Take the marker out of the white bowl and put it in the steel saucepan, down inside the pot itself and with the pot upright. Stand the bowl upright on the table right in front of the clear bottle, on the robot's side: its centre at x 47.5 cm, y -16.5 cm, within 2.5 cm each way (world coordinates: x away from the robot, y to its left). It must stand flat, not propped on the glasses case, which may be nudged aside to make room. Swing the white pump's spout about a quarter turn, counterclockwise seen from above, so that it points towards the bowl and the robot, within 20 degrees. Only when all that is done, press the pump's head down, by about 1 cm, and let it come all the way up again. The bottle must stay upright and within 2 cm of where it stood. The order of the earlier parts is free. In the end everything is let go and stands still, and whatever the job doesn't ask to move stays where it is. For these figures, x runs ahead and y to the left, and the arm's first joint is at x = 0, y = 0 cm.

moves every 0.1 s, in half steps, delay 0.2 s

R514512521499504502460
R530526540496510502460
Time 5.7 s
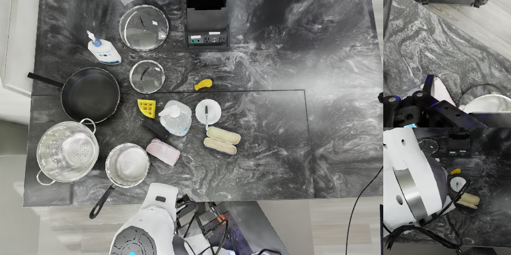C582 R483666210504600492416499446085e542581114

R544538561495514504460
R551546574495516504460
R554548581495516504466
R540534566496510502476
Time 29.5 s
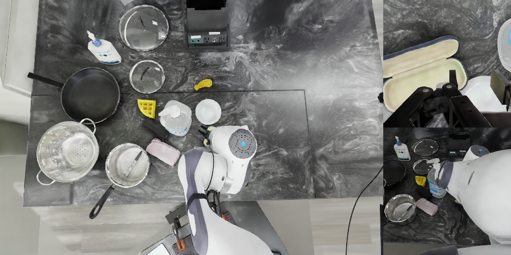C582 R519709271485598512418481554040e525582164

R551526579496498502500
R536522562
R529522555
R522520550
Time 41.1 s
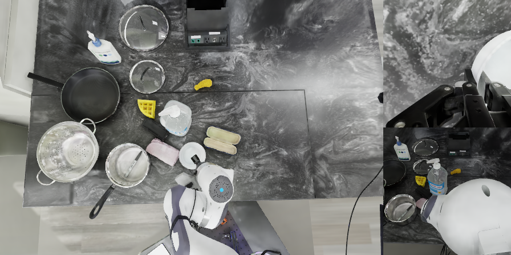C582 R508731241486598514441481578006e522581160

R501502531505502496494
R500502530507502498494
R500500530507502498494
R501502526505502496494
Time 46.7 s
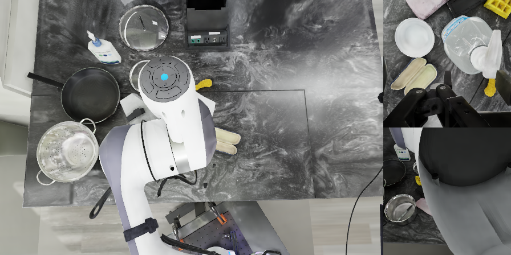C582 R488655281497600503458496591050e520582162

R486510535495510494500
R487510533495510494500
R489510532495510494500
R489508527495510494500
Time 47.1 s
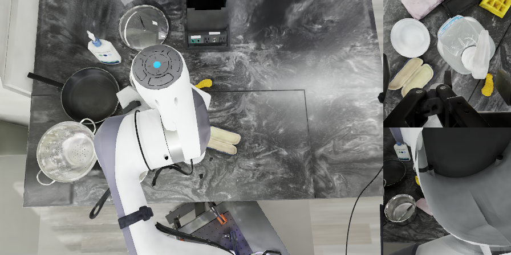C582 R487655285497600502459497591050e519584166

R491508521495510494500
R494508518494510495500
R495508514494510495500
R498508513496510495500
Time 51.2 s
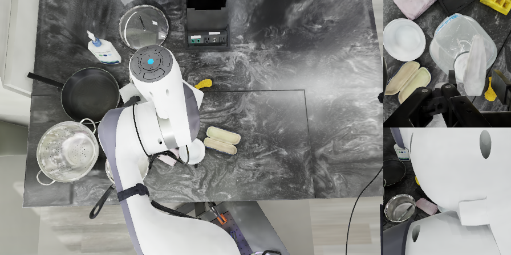C582 R485666288500600500461500592042e516587172

R500500500499500502460
R500500500499500502460
R500500500499500502462
R500500500499502502472
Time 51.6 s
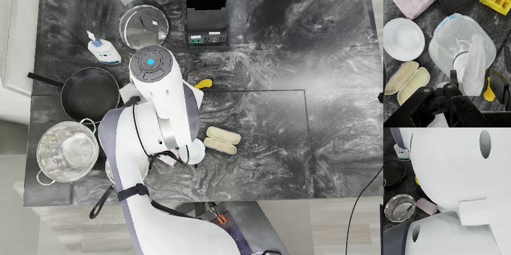C582 R485666288500600500460500592029e516587172

R500500500499502502477
R500500500499502502477
R500500500499502502477
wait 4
R498500499500466500490
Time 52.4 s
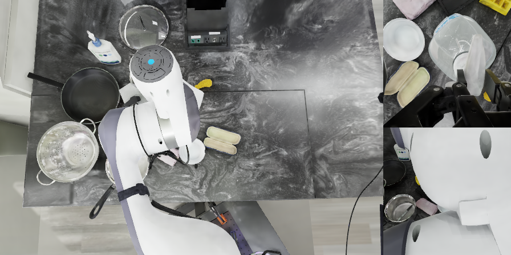C582 R485666288500600500461500592023e516587172

R498500499500432500490
R500500500500396500490
R500500500500374500490
R498500499501362498490
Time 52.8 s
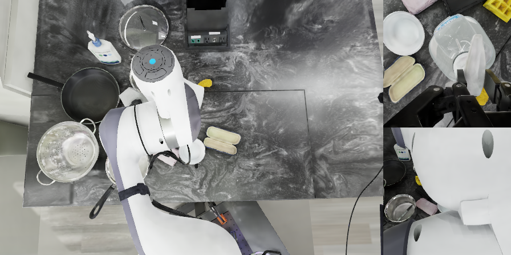C582 R485666288499600500438500578023e516587172

R498500499501358498490
R497500500501356498490
R497500500501354498490
R496500499502370497490
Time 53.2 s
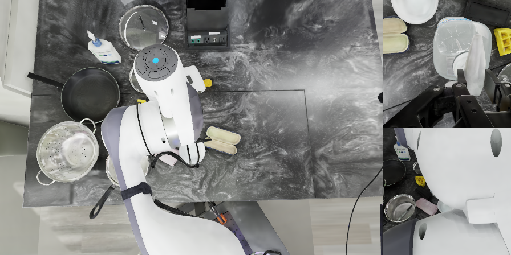C582 R486666288499600499402499519023e517587172

R496500499502388497490
R496500499502426497490
R494500501501458496490
R494500501501478496490
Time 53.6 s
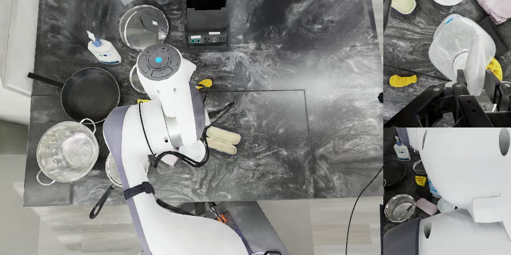C582 R486666288498600499408498462023e518587173

R494500501501488496490
R494500501501492496514
R494500501501494496511
R494500501501494496511
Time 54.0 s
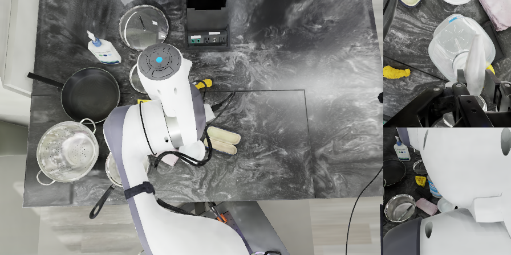C582 R486666288498600499411498455023e518587173

hold
R503500502
R505500504
R503500502
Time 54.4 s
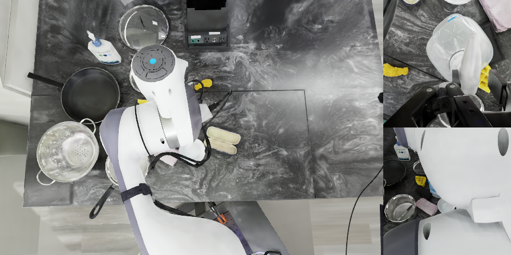C582 R485666288500600500412500453034e518587173

hold
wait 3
R502482501
R502466501
R500456500
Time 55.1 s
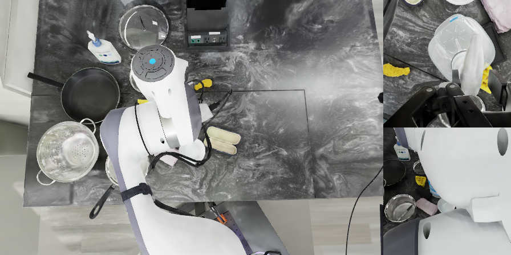C582 R485666288500600500412500453034e518587173

R500452497
R498464496
R499476494
R499490494498500499466
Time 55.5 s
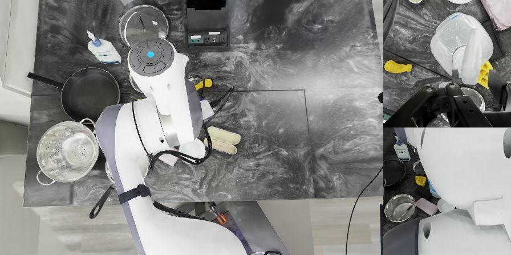C582 R485660289500600500412500453034e518587173

R500500493497500500466
R500508493497500500470
R499516494500500500479
R499514494500500500489
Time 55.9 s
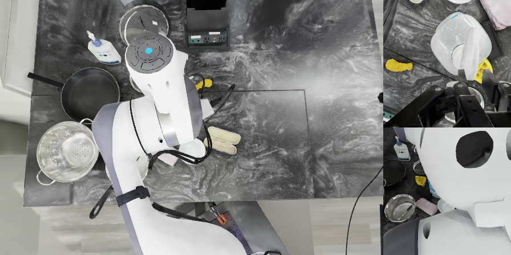C582 R485659289500600500412500453011e518587173

R499518494
R499520494
R499524494
R499526494
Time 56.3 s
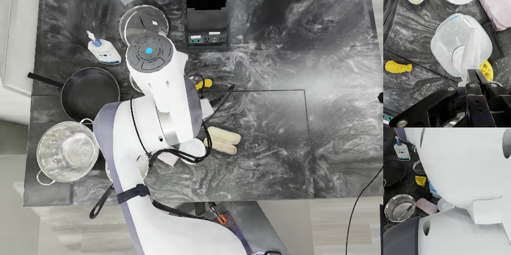C582 R485660289500600499412500453000e518587173

R498526496
R498520499
R498514499
R498514499
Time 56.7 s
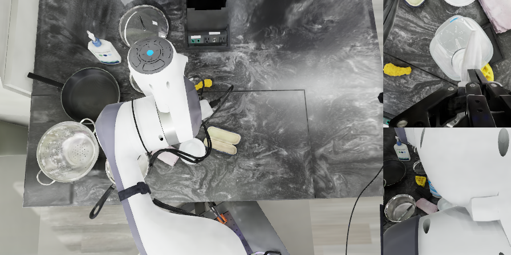C582 R485662288501600498412500453000e518587174

R498514499
R498514499
R499514494
R500514493
R500512493
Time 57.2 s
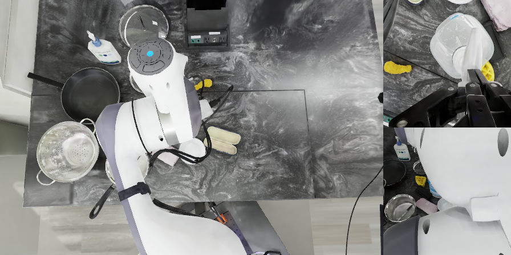C582 R485663289500600500412500453000e518587173

R500512493
R500512493
R500512493
R500512493
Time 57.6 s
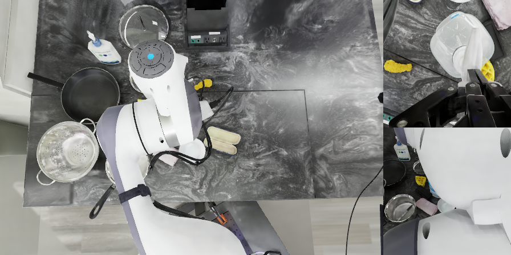C582 R485663289500600501412500453000e518587173

R500512493
R501520496
R501526496
R501536496
R501544496
R501544496
R501546496
R501546496
R501546496
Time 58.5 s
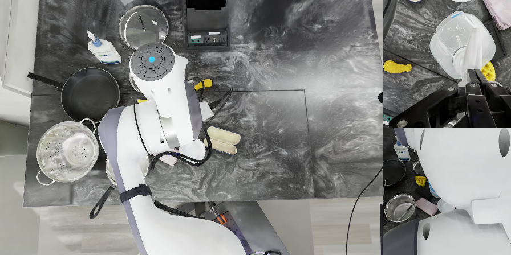C582 R485664289500600501412501453000e518587172

R501548496
R501548496
R501546496
R501546496
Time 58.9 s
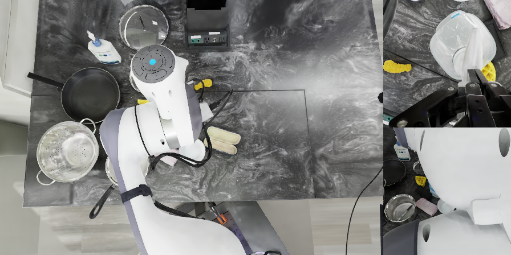C582 R485665289500600502412501453000e518586172

R501538496
R501532496
R501532496
R501534496
R501534496
R501534496
R501534496
R501534496
R501534496
R501534496
R501534496
R501534496
R501534496
R501534496
R501534496
R501512496
R501488496
R501464496
R502444494493500500500
R510428480493500500540
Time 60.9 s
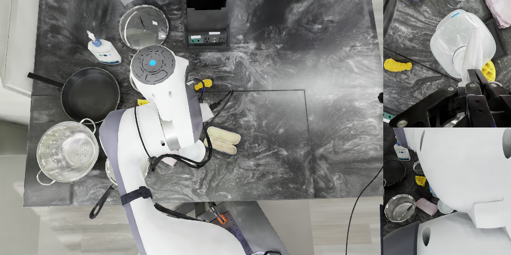C582 R485663289500600503412501453000e518586171

R519408469493500500540
R526398457496500499540
R530394445496500499540
R522418454497500500540
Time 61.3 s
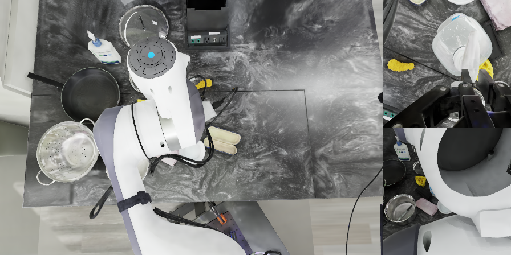C582 R487655287500600501412501453022e519585169

R514446465497500500540
R507470478494500501540
R503486482494500501536
R504490485494500501527
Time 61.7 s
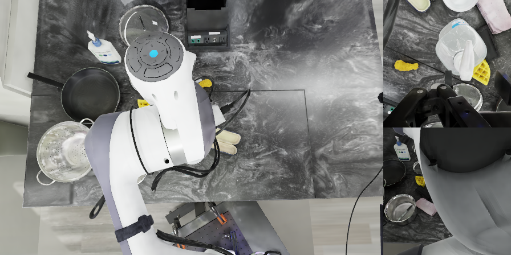C582 R489646283500600502412501453058e520583165

R502490487494500501518
R503488490494500501509
R500486493
R500486497
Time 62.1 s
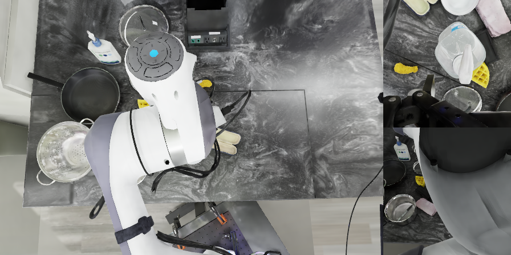C582 R490646281501600500412501453085e520583165

R499490502
R496496502
R496500502
R494502501
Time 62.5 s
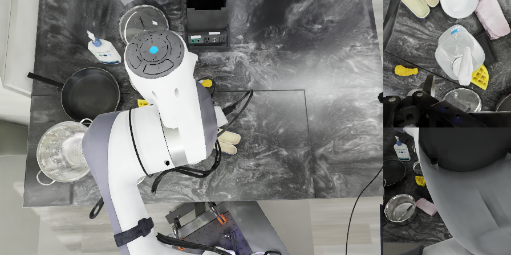C582 R491644281501600500412501453085e520583165

R494502501
R496502502
R496502502
hold
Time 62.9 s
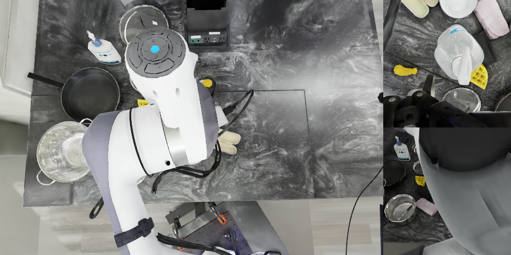C582 R490644281500600499412500453085e520583165

hold
hold
hold
hold
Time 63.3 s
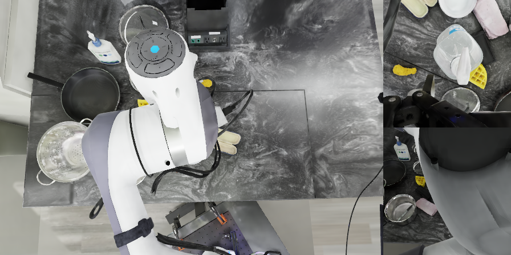C582 R490644281500600499412500453085e520583165

hold
hold
hold
hold
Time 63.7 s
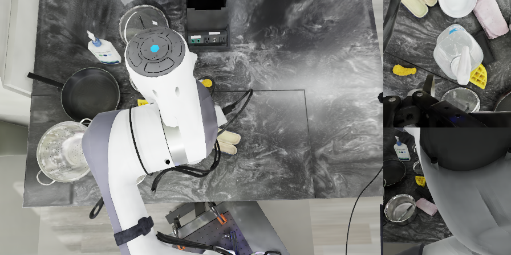C582 R490644281500600499412500453085e520583165

hold
hold
hold
hold
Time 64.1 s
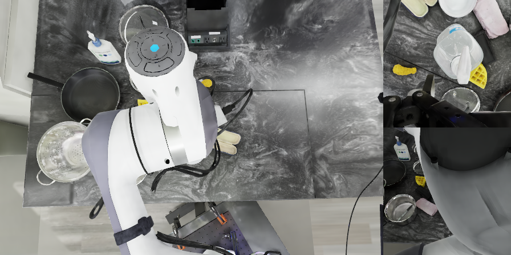C582 R490644281500600499412500453085e520583166

done
